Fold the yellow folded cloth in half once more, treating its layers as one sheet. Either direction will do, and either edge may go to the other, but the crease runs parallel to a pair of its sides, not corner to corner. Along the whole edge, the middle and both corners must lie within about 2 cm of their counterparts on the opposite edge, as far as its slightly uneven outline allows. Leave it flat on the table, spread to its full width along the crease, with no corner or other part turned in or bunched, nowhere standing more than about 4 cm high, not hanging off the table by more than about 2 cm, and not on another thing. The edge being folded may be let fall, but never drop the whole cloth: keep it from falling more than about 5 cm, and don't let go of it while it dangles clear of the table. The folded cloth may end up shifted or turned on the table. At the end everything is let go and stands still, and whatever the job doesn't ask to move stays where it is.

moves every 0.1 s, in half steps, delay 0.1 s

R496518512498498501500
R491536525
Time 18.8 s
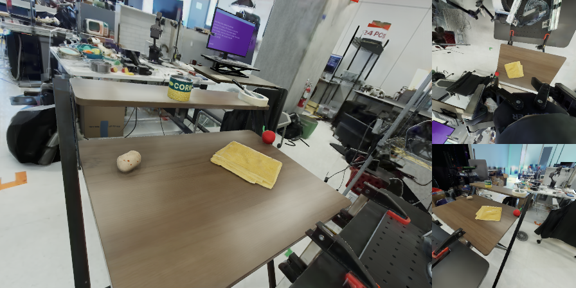C527 R580453353509597521434522428088e648382246

R483570550496494501490
R476598570494492502490
R475622588493488503484
R472636597490486502493
R469642601488486503487
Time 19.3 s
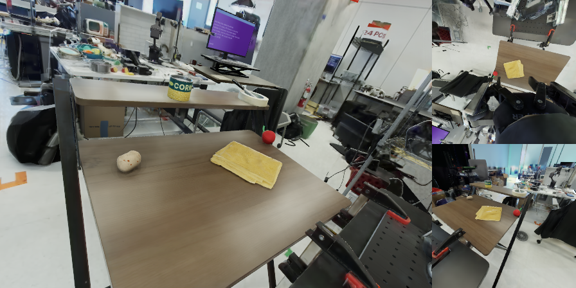C527 R577464359508598519435520426077e644381252

R466644602488486503493
R461640602489486504486
R459638603489486504492
R459640603489486504487
R459640603489486504493
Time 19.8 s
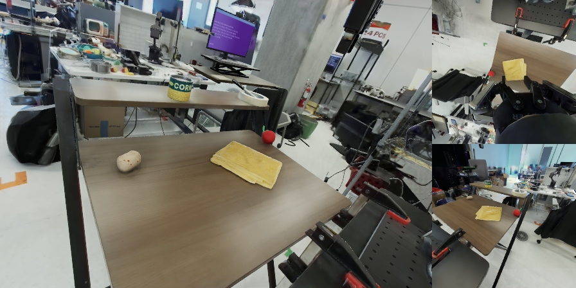C527 R572494376506599512441514420055e630384276

R461644602491486506486
R461646602491486506492
R463650597491486506489
R464652594491486506495
R464656588491486506500
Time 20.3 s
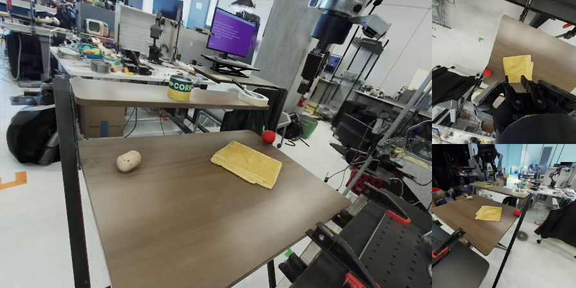C527 R568521391504600507447508416037e617396297

R463658584490486506500
R463654575491486506500
R465650568492486507500
R469634556494490507500
R473618545497492508500
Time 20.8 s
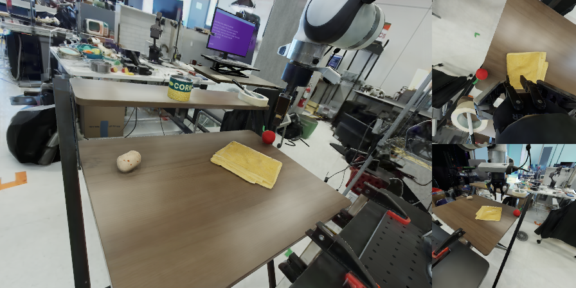C527 R565550401503600501453502412035e609415315

R476588536499496507500
R479564528500496506500
R483534522
R483512517
R486500514
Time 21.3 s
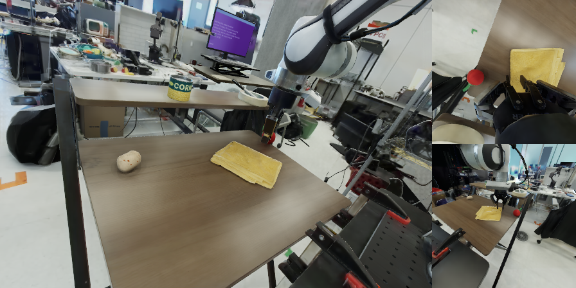C527 R563565404502600499455500411035e607427323

R487496512
R491496510
R492498507
R494498507
R495500504
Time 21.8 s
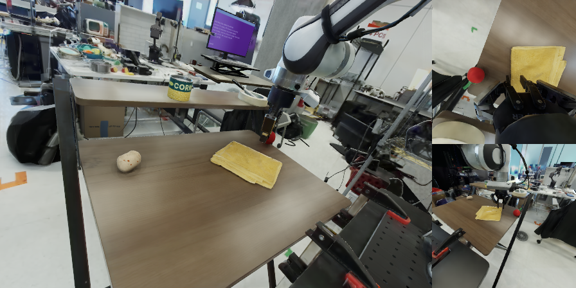C527 R562565405501600500455500410035e607428323

R497502503
hold
hold
hold
hold
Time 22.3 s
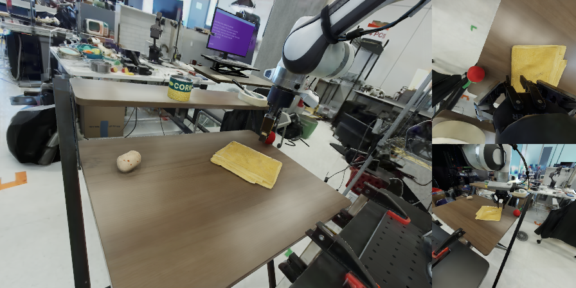C527 R561565406500600500456500410035e607429324

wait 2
R500518500
R497532499
R498542501
R496544501
R497540503
R495532504
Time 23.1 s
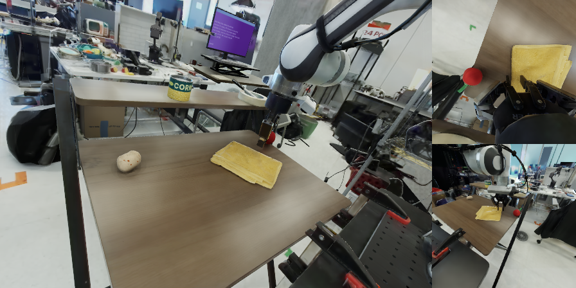C527 R561570406500600499456499410035e606432325

R495524504
R497520503
R497518503
R497520503
R497514503
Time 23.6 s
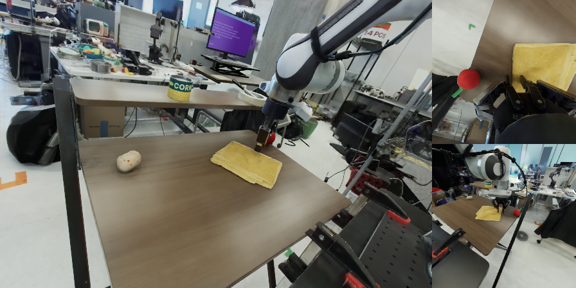C527 R561575406500600499456499410035e606435326

R499510503502500499464
R498504501502500499464
R498502501501500497468
R500502500499500498477
R502502499499500498487
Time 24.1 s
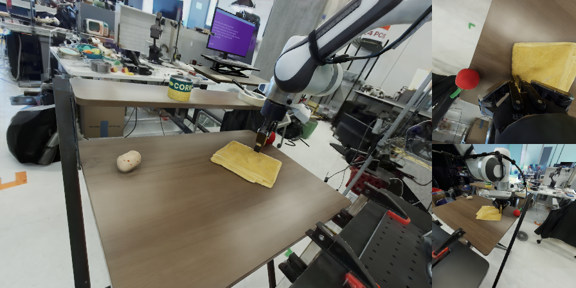C527 R560576406499600500456500410011e605437326

R502502499499500498491
R502502499499500498491
R502502499499500498491
hold
hold
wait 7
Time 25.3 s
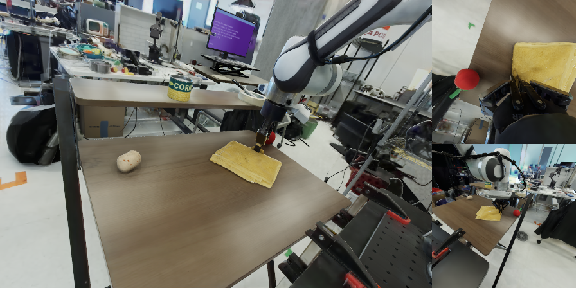C527 R560576406499600499456499410009e605437326

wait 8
R503478497
R501454497
R497424488
R492394480
R483370457504502499491
R477358436506502498491
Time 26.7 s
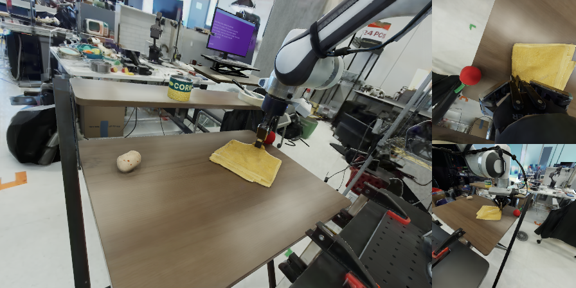C527 R559571407500600500456500410009e605433324

R468366405511502496491
R466378382514502492491
R459412361522500489491
R454440353528500489491
R454480353533500491491
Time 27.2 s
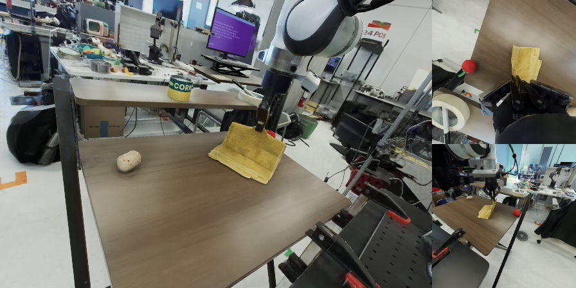C527 R550553392507600507456509411009e601417312

R456510358535500490491
R464536379536500492491
R468552399534500493491
R475560426530500494491
R477566447526500496491
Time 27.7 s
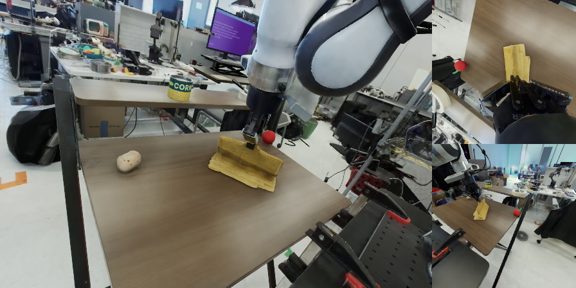C527 R543557371517595526459531414009e588412295

R481560469521500498491
R486552482515498500491
R486538493510498503491
R487526499504498505491
R488516503500498506491
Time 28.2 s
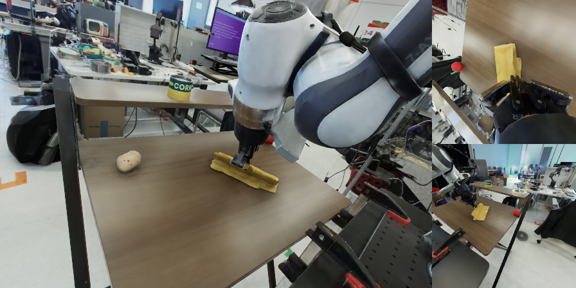C527 R541568362523589539461545420009e576421284

R488506503501498508491
R487502501499498509491
R488500498499498507491
R488500496499498507491
R488500496499498507491
